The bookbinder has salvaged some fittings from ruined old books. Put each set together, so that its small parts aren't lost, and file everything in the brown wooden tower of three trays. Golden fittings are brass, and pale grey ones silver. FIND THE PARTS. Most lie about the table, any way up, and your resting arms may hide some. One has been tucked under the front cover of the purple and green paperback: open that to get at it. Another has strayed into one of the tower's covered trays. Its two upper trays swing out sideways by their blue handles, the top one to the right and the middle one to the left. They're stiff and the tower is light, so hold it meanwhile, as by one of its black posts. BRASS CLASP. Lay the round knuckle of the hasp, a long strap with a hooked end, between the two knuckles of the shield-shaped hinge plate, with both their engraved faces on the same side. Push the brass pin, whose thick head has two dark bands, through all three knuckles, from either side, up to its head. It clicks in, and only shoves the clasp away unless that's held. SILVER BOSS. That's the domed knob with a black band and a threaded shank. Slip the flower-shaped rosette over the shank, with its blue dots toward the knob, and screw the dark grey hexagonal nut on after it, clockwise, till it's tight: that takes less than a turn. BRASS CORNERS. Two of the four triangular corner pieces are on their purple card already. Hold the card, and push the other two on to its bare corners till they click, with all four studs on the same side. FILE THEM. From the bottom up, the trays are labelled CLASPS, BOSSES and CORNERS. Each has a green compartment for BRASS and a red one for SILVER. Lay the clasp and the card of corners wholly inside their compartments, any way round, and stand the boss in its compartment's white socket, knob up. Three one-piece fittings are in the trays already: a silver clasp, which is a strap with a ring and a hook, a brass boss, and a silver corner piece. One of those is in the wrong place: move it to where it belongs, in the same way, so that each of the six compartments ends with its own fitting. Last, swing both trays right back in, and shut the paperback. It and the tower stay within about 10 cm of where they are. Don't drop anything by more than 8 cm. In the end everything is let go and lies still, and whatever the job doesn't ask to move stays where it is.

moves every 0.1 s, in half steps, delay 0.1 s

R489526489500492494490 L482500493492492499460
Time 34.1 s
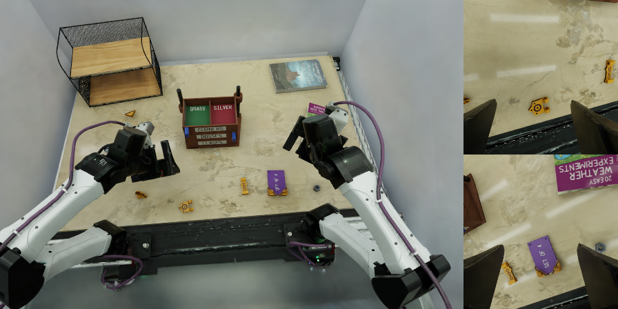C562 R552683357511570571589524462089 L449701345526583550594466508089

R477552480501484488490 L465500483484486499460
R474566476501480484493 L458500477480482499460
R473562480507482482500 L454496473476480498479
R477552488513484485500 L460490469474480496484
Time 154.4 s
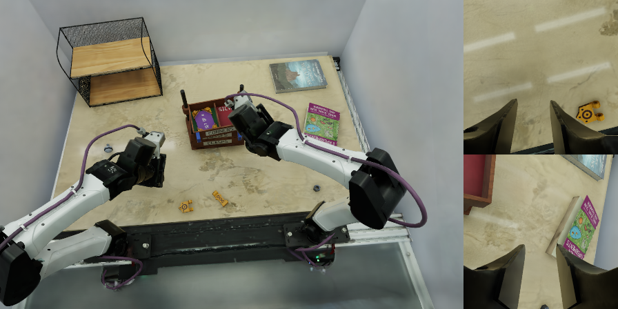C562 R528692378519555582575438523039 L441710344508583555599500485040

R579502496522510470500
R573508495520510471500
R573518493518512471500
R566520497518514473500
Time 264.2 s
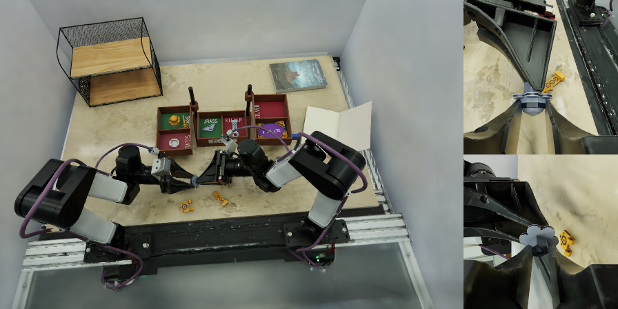C562 R469707340407535511536593510021 L472707334599512504505494400028

R498502502476506498490
R498502504484502499490
R496502504488502497490
R498502504490500497490
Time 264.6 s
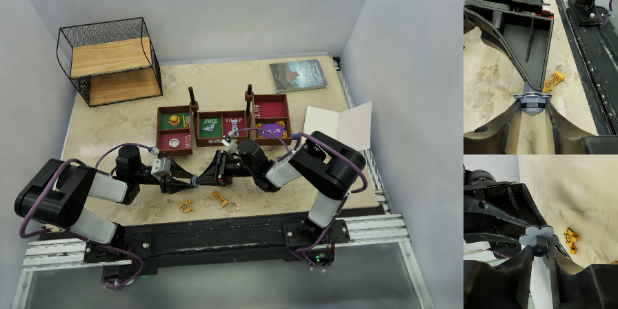C562 R469708340407536511536593503021 L472707334599512504505494400028

R496502500490500497490
R496500502494500500490
hold
hold
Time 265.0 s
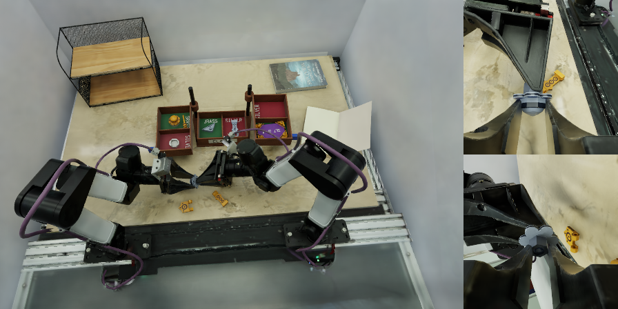C562 R469708340408537511537593499021 L472707334599513505505494400028

hold
hold
hold
hold
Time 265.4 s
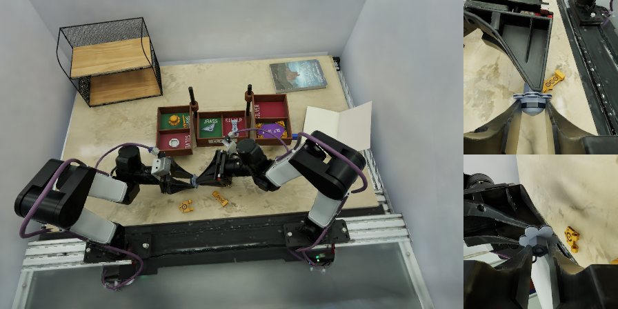C562 R469708340408537510537593498021 L472707334599513505506494400028

R498498500486502501490
R498500500472506500490
R498500500460512499490
R498502498452514499490
R500502498448516498490
R500502500446518498490
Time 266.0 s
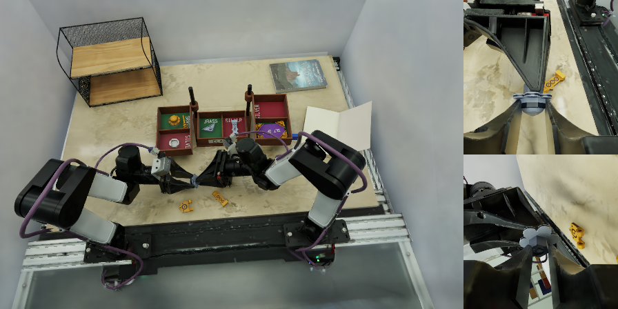C562 R469709340409540509538590479021 L472707334599512505506494400028

R500502500460512499490
R498502498474508500490
R498500500486504501490
R498500498492502501490
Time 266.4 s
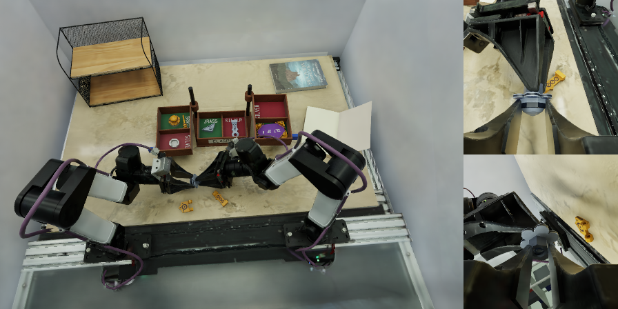C562 R469709340409542507536586463021 L472707334599512505506494400028

hold
hold
hold
hold
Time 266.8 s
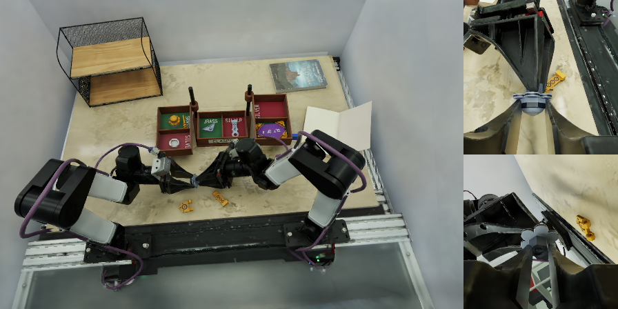C562 R469709340409542507536585461021 L472707334599512505506494400028

hold
R500500502500500500516
R500500500500500500516
R500500500500500500515
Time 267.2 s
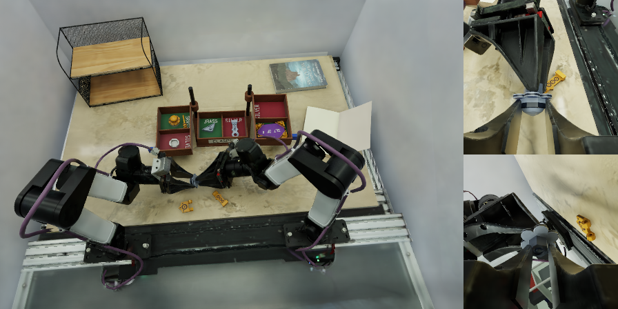C562 R469709340409541506536585460034 L472707335599513506506495400028

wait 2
R502504502
R502504502
R502502502516496499500
R502500500530492500500
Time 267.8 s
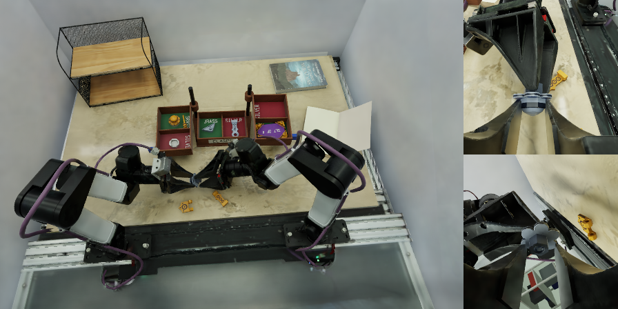C562 R469709340409541506536585461035 L472707335599513506507495400028

R502500500544488501500
R502498502552486502500
R502498502556484502500
R504500502558484500500
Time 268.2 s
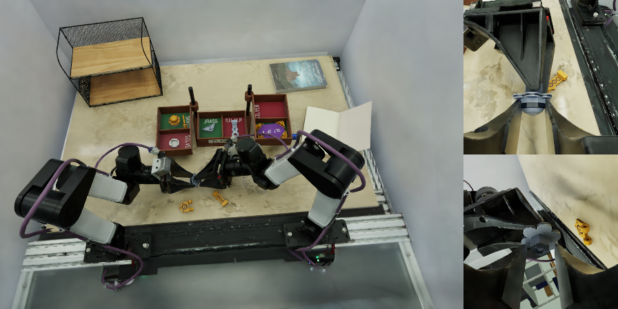C562 R468708340408539508536591479035 L472707335599513506507495400028

R504500500558484500500
R504500500558484500500
R502498500560484502500
R502498498560484502500
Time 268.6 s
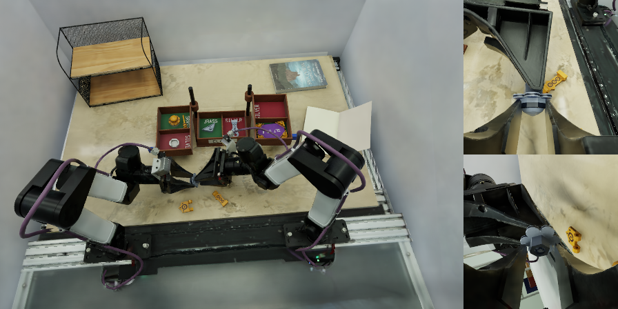C562 R468707340407536509536593504035 L472707335599512506506495400028

R502498496560484502500
R504500494560482502500
R505502492558482500500
R507504490558482500500
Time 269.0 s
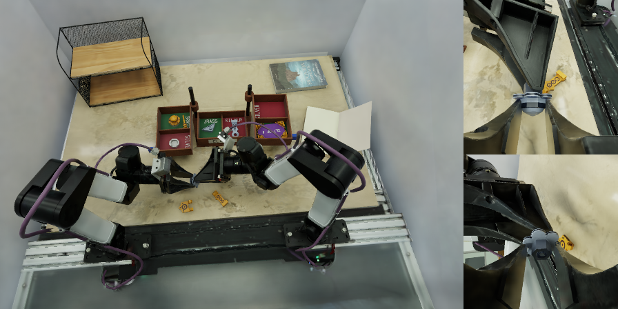C562 R468706341406531511533589531035 L472707334599512505506495400028

R507504488558482500500
R507504486558482500500
R507506484544486499464
R507506484528490500464
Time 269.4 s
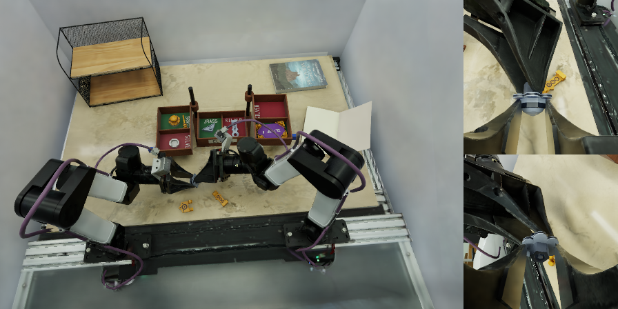C562 R467705340405528512530579553023 L472707334599512505506494400028

R509506487516492499477
R509504487510494499480
R509506487508496499480
R509506489506496498480
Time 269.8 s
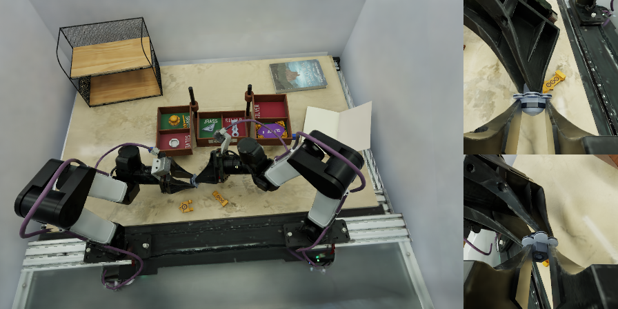C562 R467705340404527511528576558021 L472707334599512505506494400028

R507506488
R507506490
R507506490 L500500504
R507506492 L500500506
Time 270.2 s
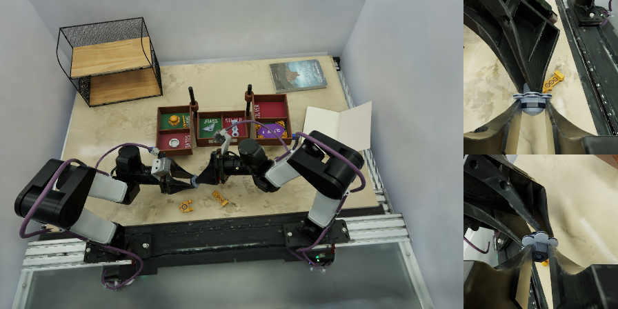C562 R467705339404526511527574561021 L472707334599512504505494400028

R504506494 L500500506
R504506496 L498500506
R502506498 L498500506
R502506498 L498500506
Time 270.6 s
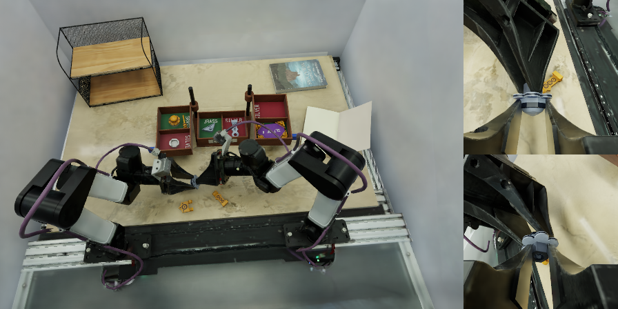C562 R468705339404526511527574561021 L472707333599512503504494400028

R502506498 L498500506
R502506498 L498500506
R502506498 L498502506
R502506498 L497500508
R502506498 L497500508
R502506498 L497500508
R502506498 L497500508
R500508500482504497490 L497502508
R500508500466510498490 L497502508
R500510500452514497490 L497502508
R500510502444516496490 L497502508
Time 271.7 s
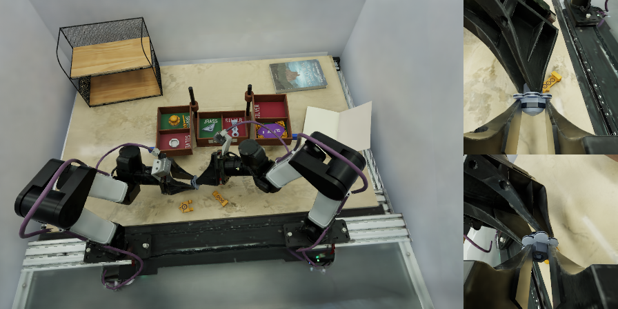C562 R468705339404527511529579555021 L472706333599512502503494400028

R500510502442518496490 L497500510
R500508502440518496490 L497500510
R498508500452512497490 L497500510
R498506500466508498490 L497500510
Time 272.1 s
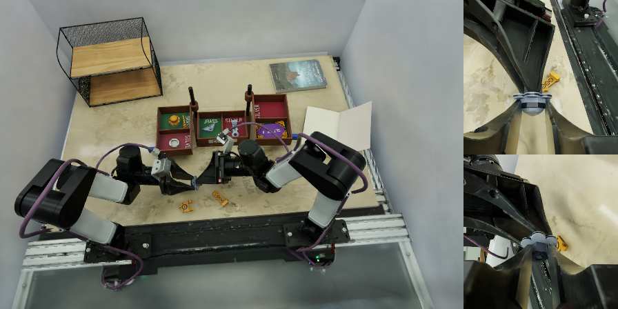C562 R468706339406531512533588534021 L472706332599512501502493400028

R498506500476504498490 L499500512504494500490
R498504500482502499490 L499500512504494500490
R498504500484502499490 L499500512504494500490
R498504500486502497490 L497500510504494500490
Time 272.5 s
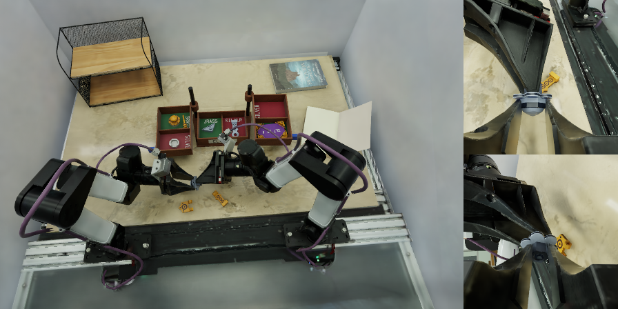C562 R468706339406532512534590529021 L472706332599511501502493400028

R496506498488500497490 L497502510504496500490
R498506498492498497490 L497502508
R500506498 L500502506
R500504498 L500502504
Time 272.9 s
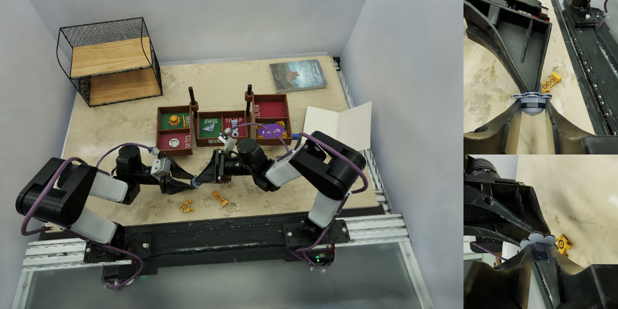C562 R468706340406533512535590525021 L472706333599511502503494400028

R498504494
R498504494
R500504496
R500504496
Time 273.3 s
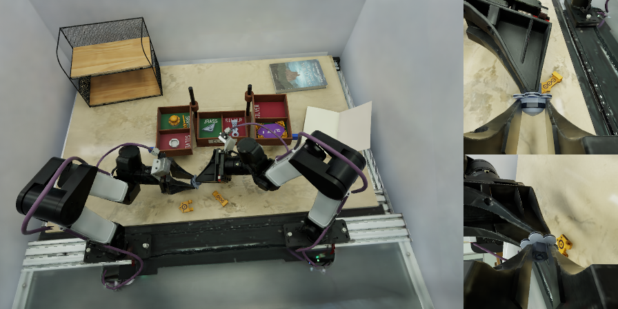C562 R468706340406533512535590524021 L472706333599511503503494400028

R500502496
R500502496
R500502496
R502502496486504499490
R502502496472508500490
R502504496458512499490
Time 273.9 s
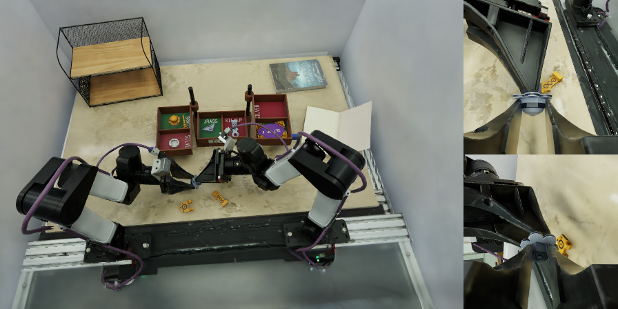C562 R468707341406533512535591522021 L472707333599511503504493400028

R502504496448516498490
R502504496440518498490
R502502498436520497490 L500498504
R502500498448516498490 L500498504
